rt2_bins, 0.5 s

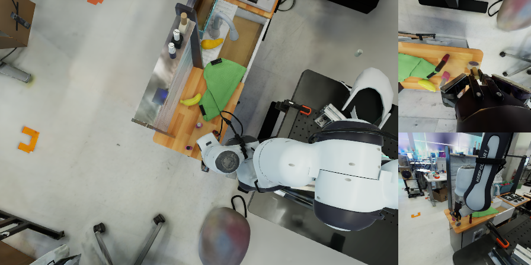R 547 177 75, 18 3 -98, -16 99 0, 16. Camera 584 162 1259, 2 -5 -100, -91 -42 0

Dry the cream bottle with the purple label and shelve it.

0 146 84 192 129 127 126 254
